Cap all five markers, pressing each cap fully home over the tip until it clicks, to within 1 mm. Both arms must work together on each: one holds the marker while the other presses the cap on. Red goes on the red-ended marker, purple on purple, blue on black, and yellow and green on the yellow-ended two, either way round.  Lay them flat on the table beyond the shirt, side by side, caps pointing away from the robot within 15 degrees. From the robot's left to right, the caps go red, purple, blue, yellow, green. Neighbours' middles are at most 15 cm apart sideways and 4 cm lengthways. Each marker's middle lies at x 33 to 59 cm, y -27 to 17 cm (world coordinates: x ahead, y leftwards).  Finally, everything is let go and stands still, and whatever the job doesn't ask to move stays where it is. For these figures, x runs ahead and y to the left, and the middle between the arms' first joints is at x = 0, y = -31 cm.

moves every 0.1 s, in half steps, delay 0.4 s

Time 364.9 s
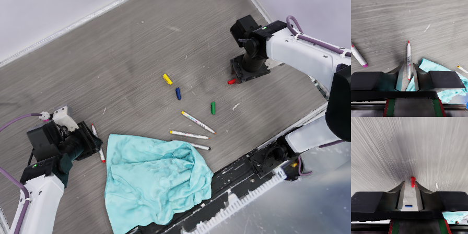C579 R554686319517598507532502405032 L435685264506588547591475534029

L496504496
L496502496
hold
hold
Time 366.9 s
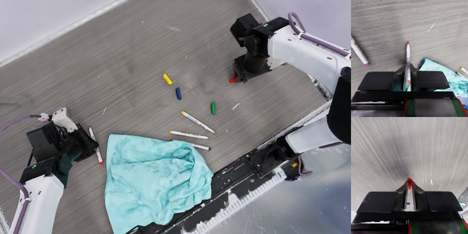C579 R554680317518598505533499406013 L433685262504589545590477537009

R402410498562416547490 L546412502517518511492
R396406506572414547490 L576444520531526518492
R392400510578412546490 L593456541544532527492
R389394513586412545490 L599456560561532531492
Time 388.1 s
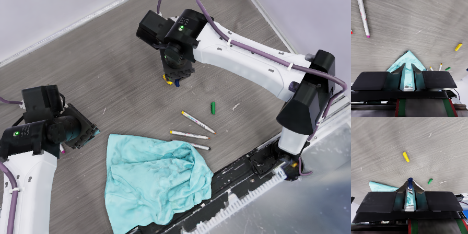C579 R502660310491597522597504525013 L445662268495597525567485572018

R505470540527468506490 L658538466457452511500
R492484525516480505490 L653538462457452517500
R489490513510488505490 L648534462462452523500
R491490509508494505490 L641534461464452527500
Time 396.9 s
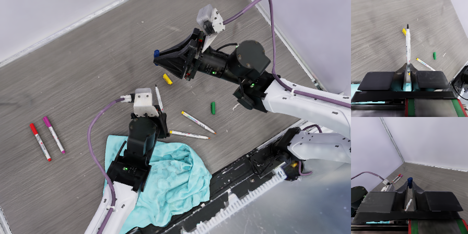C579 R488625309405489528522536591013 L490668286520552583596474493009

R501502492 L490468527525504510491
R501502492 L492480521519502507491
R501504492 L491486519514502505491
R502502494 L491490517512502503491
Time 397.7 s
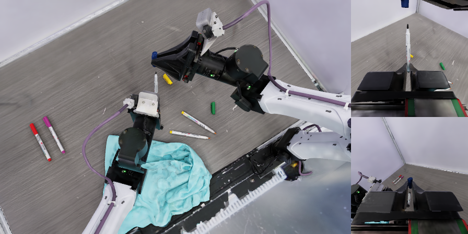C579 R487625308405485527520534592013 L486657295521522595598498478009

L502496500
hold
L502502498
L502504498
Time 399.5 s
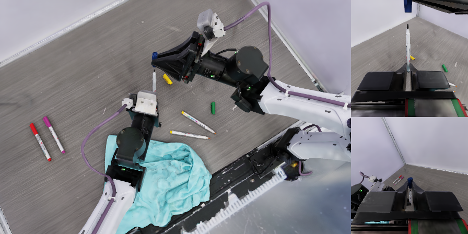C579 R487625308405484527520535592013 L485656296521519596598500478009

R502514498
R502510498
R500510496 L500494502
R500510494 L500492502
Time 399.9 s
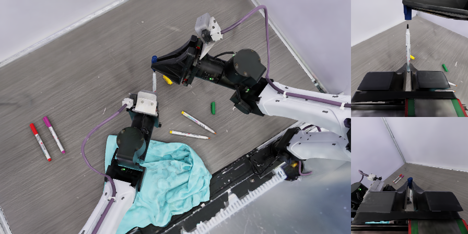C579 R487628307405486527521536591013 L485657296521519596598500478009

R498508494 L500492502
R498508494 L500492502
R498508494 L500492502
R498508494 L500492502
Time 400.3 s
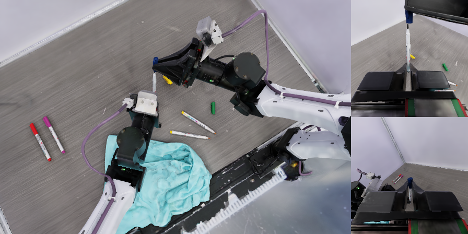C579 R488629307405485528521536591013 L485658296521520596598500478009

R498508496 L500492502
R498508496 L500492502
R498508496 L500492502
R500508496 L500492502
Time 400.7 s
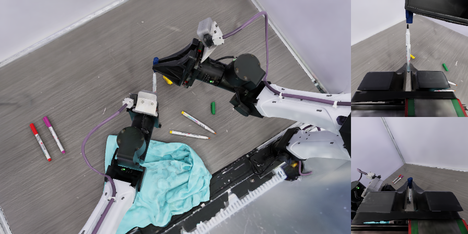C579 R488629307406484528521535591013 L485658296521520596598500478009

R500506496 L500492502
R500504498 L500492502
R500504498 L500490502
R500504498 L500490504
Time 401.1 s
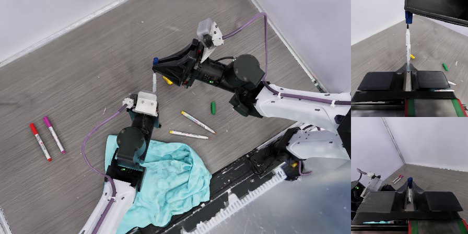C579 R488629307406483528521535591013 L485658296521521596598500478009

R500504498 L502490504
R500504498 L502490502
R500504498 L502490502
R500504498 L500490504
R500504498 L500492504
R500504498 L500492502
hold
R501492508 L498508498
R503490508 L498508498
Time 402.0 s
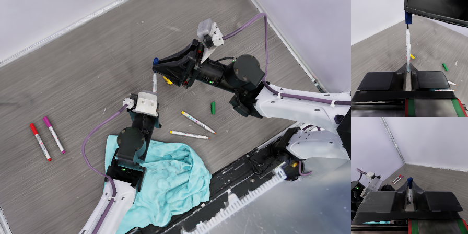C579 R488630306405483528521535591013 L486657296522520596598500478009

R501490508 L498508498
R500494506 L498508498
R500498504 L498508498
R498508496 L498508498
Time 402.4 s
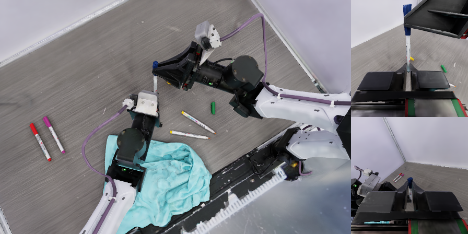C579 R487631305405486527520536591013 L486656296522517596597500478009

R495518492 L498506498
R495518490 L498504500
R497512492
R497538486495500492490 L501454512516502499491
R498566480489496483490 L504410522530500496491
R502596472482492471490 L504366526545500490491
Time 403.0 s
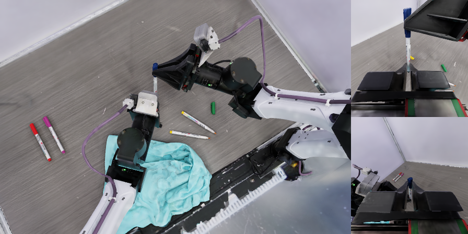C579 R487634305405486527520537591013 L486657296522519596598499478009

R505626463475488460490 L504326532559500487491
R511654455468486452490 L504288532573500484491
R516678445463482443490 L502250532585500481491
R516676445464482445490 L502252532585500481491
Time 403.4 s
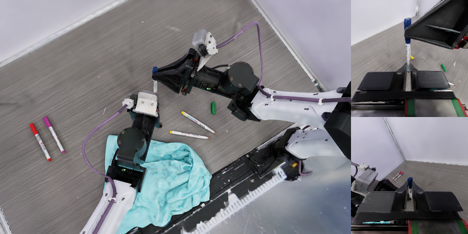C579 R487637304405487527521537591013 L486657296522520596598499478009

R514672447464482445490 L502254532583498481491
R507628461473488458490 L502310530565500487491
R500582478484492473490 L502368528545500490491
R499544488491496485490 L502416520530500496491
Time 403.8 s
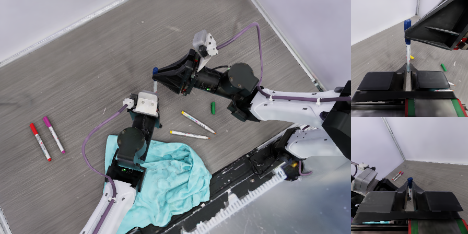C579 R487637304405487527521537590013 L486657296522520596597499478009

R498504498500500496490 L501466512512500499491
R498488502502502502490 L498482506506500500491
R498474506504502506490 L498498502502500502491
R498474504504502504490 L498498502
R498474504504502504490 L498496502
R498476504504502504490 L498496502
R498474502504502504490 L498496502
R498474502504502504490 L498496502
R498476504504502504490 L498496502
R498476504504502506490 L498496502
R498476502504502506490
R498478502504500506490
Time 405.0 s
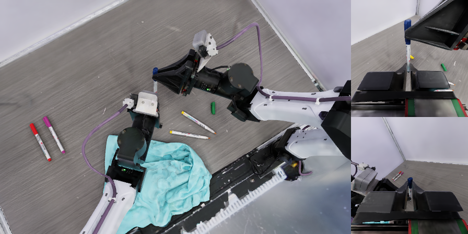C579 R487637304405487528521537590013 L486657296522520595597499478009

R498480502504500506490
R498482502504500506490
R500484502
R500486502 L500506500
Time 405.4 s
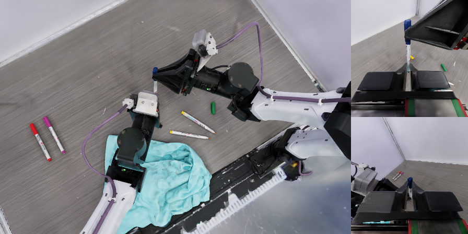C579 R487637304405487528521537590013 L486657296522519596598499478009

R500488502 L502506500
R500488502 L502506500
R500490502 L502508500
R502490502 L502508498
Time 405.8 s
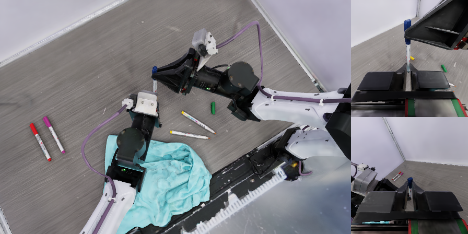C579 R487636304405487527521536591013 L486656296521518596598500478009

R500492500 L502508498
R500492500 L500510498
R500494500 L502510498
R500494500 L502510498
R500494500 L502510498
R500496498 L502512498
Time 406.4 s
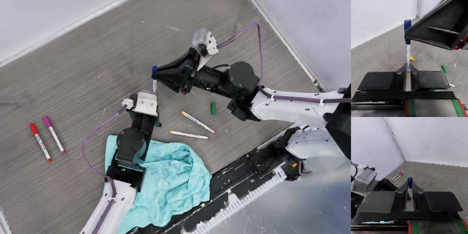C579 R487635304405486528521536591013 L486655296521517596598501478009

R500496500 L500512498
L502512496
L502512496
R500496498 L500512498
L500512496
L500512496
R500498498500500502520 L500512498
R500498500500500502520 L500512498
R500498500500500500518 L500512496
R500522502495500492500
R500534500493500487500
R500534500493500489500
R500534500493502489500
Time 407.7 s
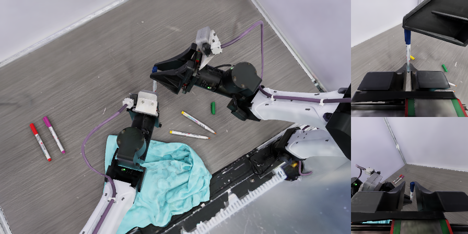C579 R487631304406479527519534592031 L486656296521519596598500478009

R512532497493502489500 L500496502
R526528494493500489500 L500494502
R542530493491502487500 L488496497496498500491
R552534492489504483500 L475498494490494501491
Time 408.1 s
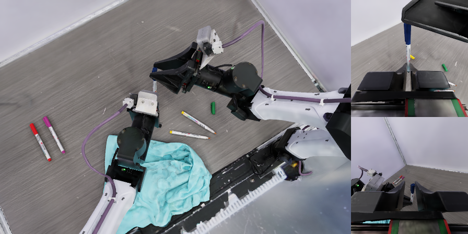C579 R487631304406479527519534592032 L485657296521520596598500478009

R538556503477508468500 L436510479472482502491
R521578510466510452500 L405514467456474501491
R506606520457514435500 L368512454440462501491
R500616530452518424500 L345510448430454499491
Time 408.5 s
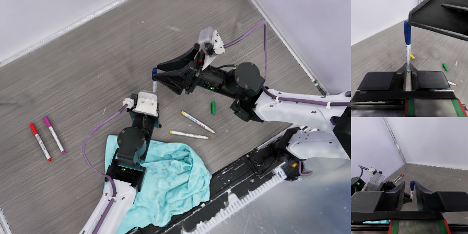C579 R489632304406482528521535591032 L485658296521521595598500479009

R503622534451522416500 L337520437421450496491
R509632535453522409500 L333540421411448493491
R512650529452520401500 L336554407405448487491
R520662521452516397500 L342562402402448484491
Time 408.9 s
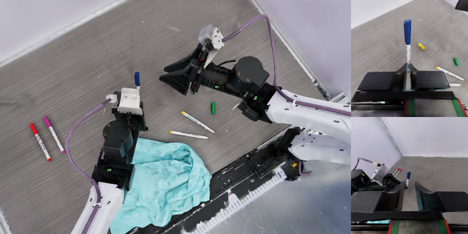C579 R492637305405502532530542585032 L470663292509542590600497491009

R527656512456512395500 L350572397400450476491
R533644507458510397500 L359572391401450472491
R537636505462506397500 L388562398416458473491
R540630503464502395500 L417550408430466473491
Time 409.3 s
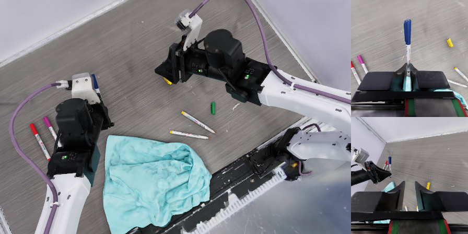C579 R489647313416540537554544572032 L443665287489570570598495520009

R546618498466498400500 L464544427450482480491
R552606492468496404500 L490538447467490487491
R557582482474494422500 L507532465481498493491
R556560478481494437500 L510528479490500497491
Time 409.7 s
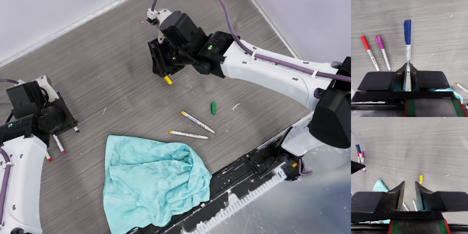C579 R486663319443577530574530561032 L417676277485593532588498548009

R556538472486494455500 L511526483492500497491
R546522474492494469500 L507522489494500498491
R534516479494494478500 L506514494
R525514482497494482500 L506506496
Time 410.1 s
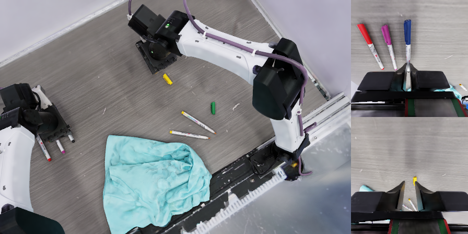C579 R486676323474595519581511557032 L413683271489598517584500554009

R519514484497494484500 L506502496
R517514487497494486500 L506502494
R515514489497494488500 L506500494
R513514491497496490500 L506500494
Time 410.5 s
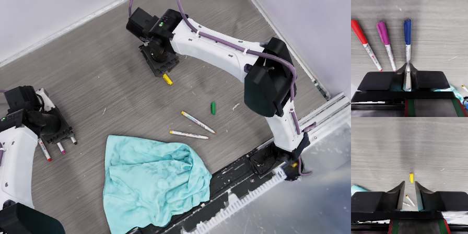C579 R490678321484597515582505557032 L414686270490598516584500554009

R510508495500498494500 L504500494
R504504498 L504500494
L504500494
L504500494
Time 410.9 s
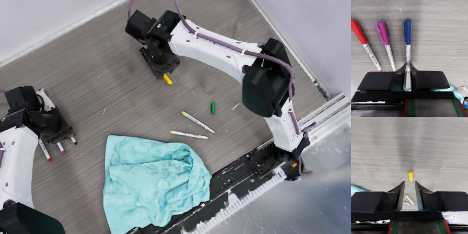C579 R492679319488598514581501559032 L414686270490598516584500554009

L504500494
L502500496
hold
hold
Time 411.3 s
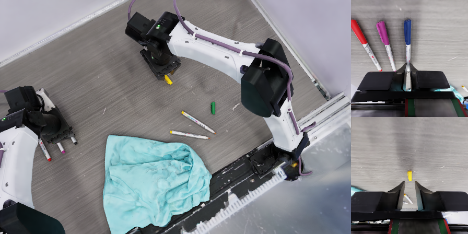C579 R492679319490599514580500559032 L414686270490598515584500554009

hold
hold
hold
R500504500 L500500502500502500521
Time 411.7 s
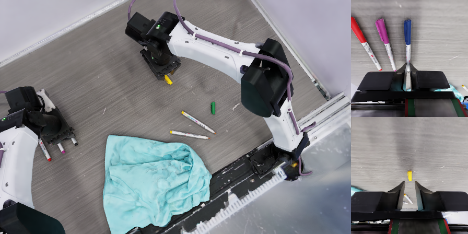C579 R492679319490599514580500559032 L414686269491599514584500554009

R498508500 L500500502500502500521
R498518500 L500488502500502500520
R496528502500498502500 L500478502
R498536502 L500444502
R496540502500496500500 L498412506
R494534502 L495384510
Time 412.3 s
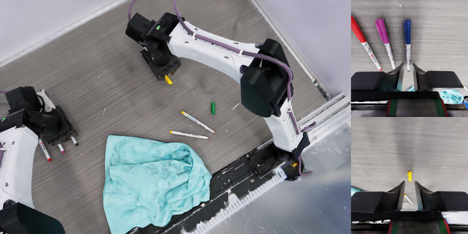C579 R493680319490599514580500559032 L414686269491599514584500554028

R494530502 L497370508
R496522502 L500384500
R498514500 L504404494
R498510500 L505434488
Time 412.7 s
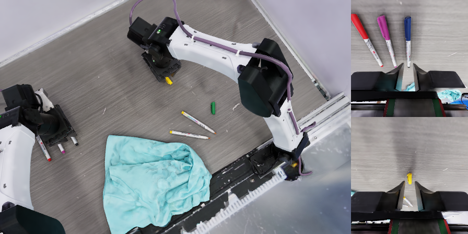C579 R493684319490598514580500560032 L414682269492599512584501554029

R500510500 L505450490
R500508500 L502458496506500504500
R500508498 L500458504508500503500
R502508498 L496458506510500505500
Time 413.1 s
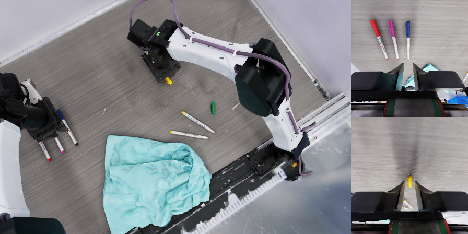C579 R492686319489598514580500560032 L414670270492599512584501554029

R500506498 L497460508510500505500
L496470506508500503500
L498484504
hold
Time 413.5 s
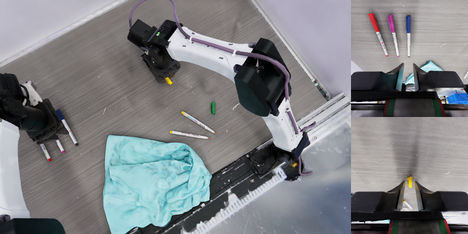C579 R492687319490598514580500561032 L414669269493599510584501554029

L500512500
L500512498
L500512500
L500512500
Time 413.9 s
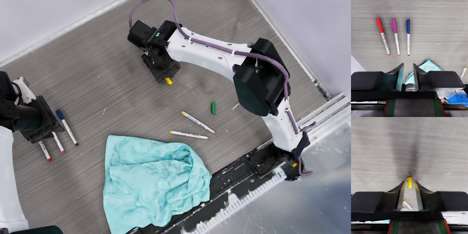C579 R492687319490598514579499561032 L414663270490598515584500554029

L500512500
L500510500
L500510500
L500510500
L500510500
L500510500
L500506500
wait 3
R500510500498500502490 L510500501500508500500
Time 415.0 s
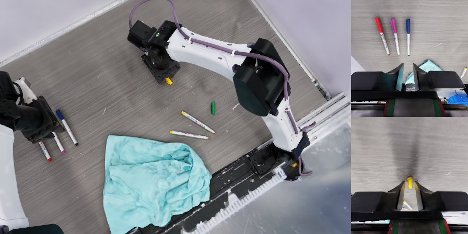C579 R492687319490598514579499561032 L414664270491599514584500554029

R500520500498500502490 L520500502500516500500
R500520500500500500481 L552500504500540498500
R502516502500500500484 L579500506500562496500
R502490502500500500486 L611498507500586494500
